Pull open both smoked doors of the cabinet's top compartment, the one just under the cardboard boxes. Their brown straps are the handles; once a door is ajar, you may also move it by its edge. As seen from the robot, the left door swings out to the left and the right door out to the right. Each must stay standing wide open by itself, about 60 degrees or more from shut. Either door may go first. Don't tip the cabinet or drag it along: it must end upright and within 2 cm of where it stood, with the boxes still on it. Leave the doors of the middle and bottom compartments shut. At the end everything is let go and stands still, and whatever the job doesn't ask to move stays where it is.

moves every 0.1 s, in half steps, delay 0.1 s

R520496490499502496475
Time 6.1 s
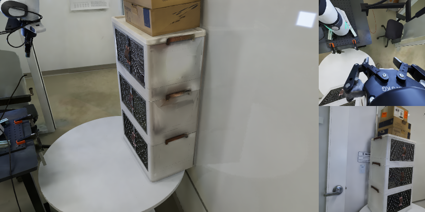C531 R314626592468594508470482594086e255544499

R540490480500504490475
R573482464500506480478
R600472451501510474489
R619464439502512469500
R630460434501512464500
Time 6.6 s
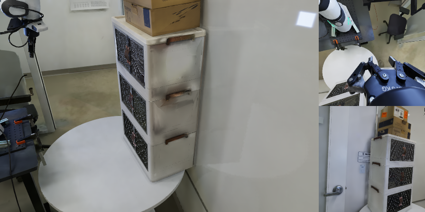C531 R326625587477597508473486595061e254544499

R633458431501512462500
R636460432501510462500
R636460434500510460500
R637462433500510460500
R638464435499510461500
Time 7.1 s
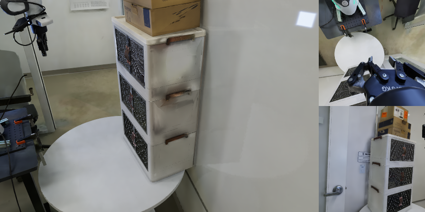C531 R351619575501600509479492597062e252545500

R637464436499512461500
R639464439499512461500
R643468441499510461500
R646472444499510461500
R650474446497510462500
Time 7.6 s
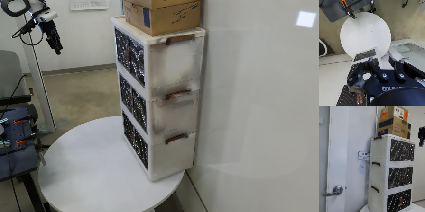C531 R376613564527596508486496599062e252544503

R652476450497512462500
R651476452497512462500
R655478457497514462500
R656480462497514462500
R658482468497516462500
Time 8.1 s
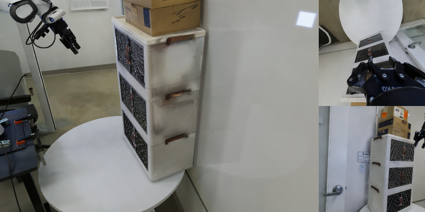C531 R403609555551586504493500600062e261542509

R660484474499516461500
R651488482498514464500
R644492490499512468500
R629494496500510473500
R618492502501508477500
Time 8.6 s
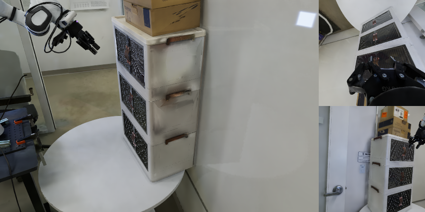C531 R428607551569572497502502600062e276540515

R599492506501506482500
R585492507502504486500
R568492507502504489500
R555492507503502490500
R536492505502502493500
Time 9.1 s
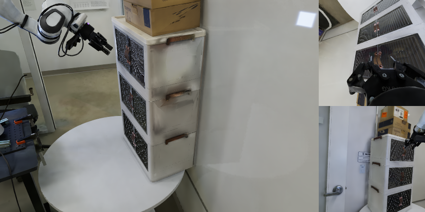C531 R441608551574567495506502600062e288541517

R525492504
R517492502
R511492502
R510492500
R509494498
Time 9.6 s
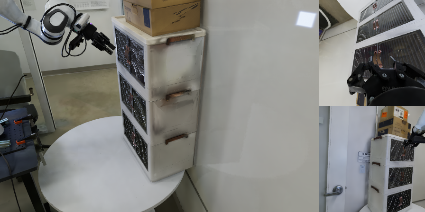C531 R443607552575566495506501600062e291541517

R509496498
R507498500
hold
hold
hold
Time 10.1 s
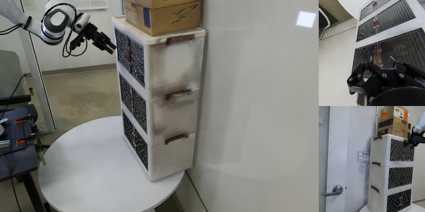C531 R445607551576565495506501600062e292541517

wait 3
R517516490
R539530479
R553536481
R563536488
R558528497
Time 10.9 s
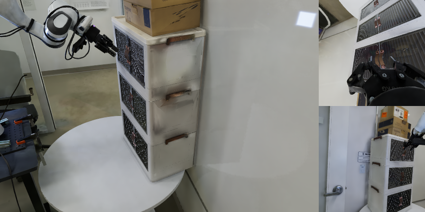C531 R449611549576565494506502600062e297542516

R548518501
R536508501
R524502499
R519498496499500498470
R518498494499500498470
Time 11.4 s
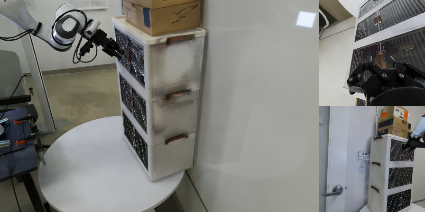C531 R456614549575565495506501600058e304544515

R513498490500502500473
R510500487500502500483
R497500482500500500493
R489502468
R474502465
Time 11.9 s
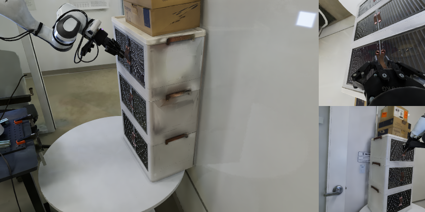C531 R456613550576565496505500600031e304544515

R457500459
R442500456
R431500454495504504500
R432500456495506504500
R436498460497506502500
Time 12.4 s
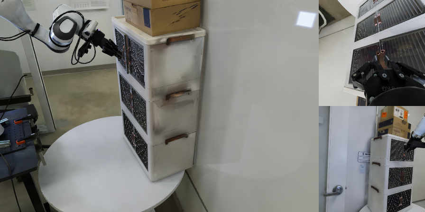C531 R452613548576564497504500600031e301543515

R456498478497496502511
R474498492498488501511
R485498504498484501507
R490502510498482501500
R491504512498486504500
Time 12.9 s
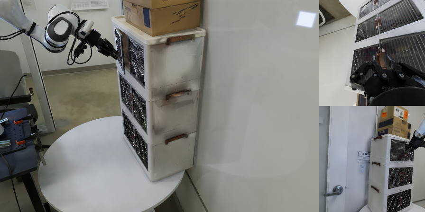C531 R449612548577564501498500600041e298542515

R496506511498484504500
R502506509500482503500
R505508506498480501500
R508510504498480501500
R504512502498484501500
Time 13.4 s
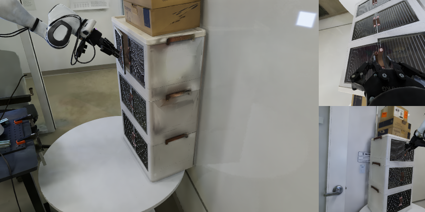C531 R451612549576565509488500599041e299543516

R500512503498488501500
R495510506498492501500
R493508508498494501500
R492508509
R490506507
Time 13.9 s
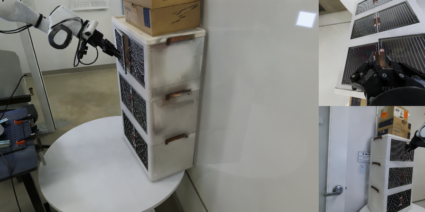C531 R452612549575565511485501599041e300543516

R492506506
R491506502
R493504498
R496500495
R498498494
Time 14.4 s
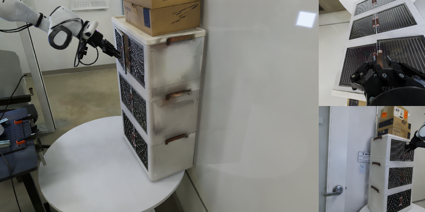C531 R451614550575565512483501599041e300543516

R498496497
R496496498
R497496500
R497496500
R497498500
hold
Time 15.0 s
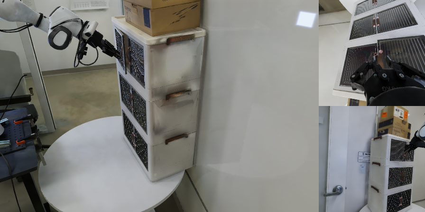C531 R451613549575565512483501599041e300543516

hold
hold
hold
R499500498498500501460
R499500498500500500460
R500500500500500500462
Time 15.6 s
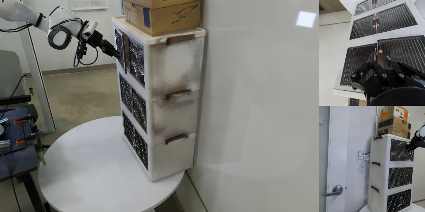C531 R451613549575565512483501599024e299543516

R500500500500500500472
R500500503500500500480
R500500503500500500480
R500500503500500500480
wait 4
R490500500500506500490
R479498498500512500490
R460498497500522500490
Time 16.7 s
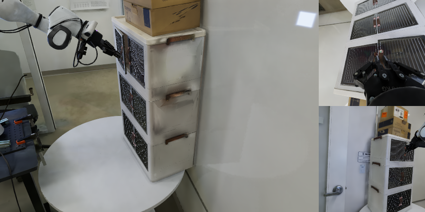C531 R450613549576565509487501599020e298542516

R456498495501522502490
R436498495501532502490
R417496499501534502490
R401496504501534502490
R408496506500528500490
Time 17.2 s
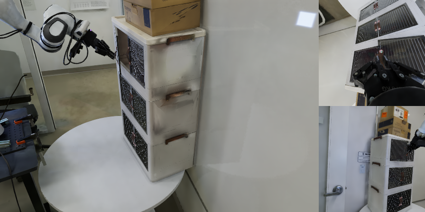C531 R441613548576565497503501600020e290541516

R403496517500516500490
R402496525499508498490
R411494528
R411494541
R409494552
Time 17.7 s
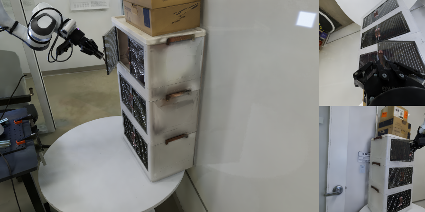C531 R424613550575565491511501599020e274540518

R419494555
R417494566
R420494577
R430494577
R440492580503496500514
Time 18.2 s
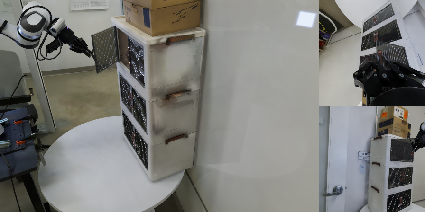C531 R411613556575565489512503599019e263541519

R453492577503494500508
R466492575504494499509
R478492558
R486492548
R495492541
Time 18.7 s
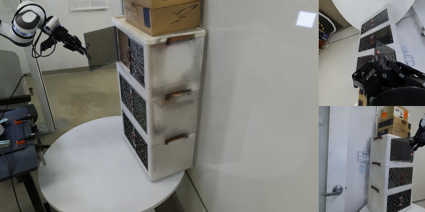C531 R403613566576565491510502599027e256543519

R497492532
R496492525
R495492524
R492492526
R490492527
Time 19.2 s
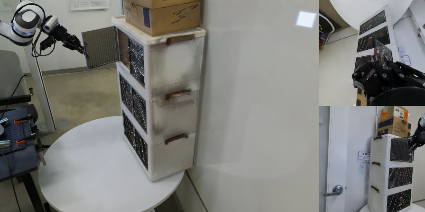C531 R400614569576565492509502600027e255543519

R494492522
R498492517
R501492512
R504492509
R505492506
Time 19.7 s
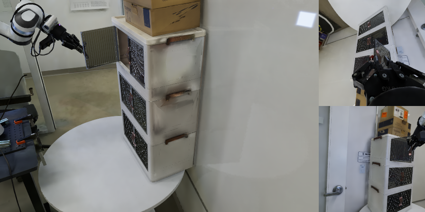C531 R399613571576565493509501600027e254543519

R508492504
R508492501
R510492500
R510494500
R510494500
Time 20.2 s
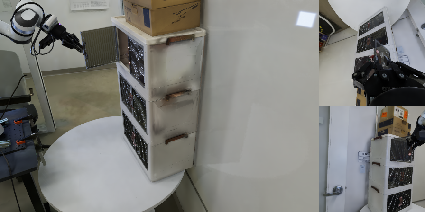C531 R399613572575565491511501599027e254543519

R508494501
R506494505
R505496506
R505496506
R505496506
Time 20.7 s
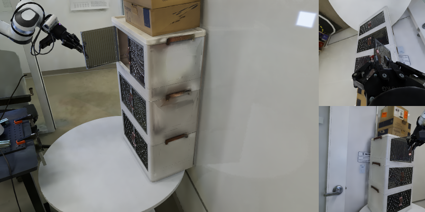C531 R399613571575565491511502599027e254544519

R505496506
R505496506
R503496508
R503496508
R481494504500496500500
R460494500500492500500
R432490488502490499500
R407490475502490499500
R402496441502490499500
R402508411501492502500
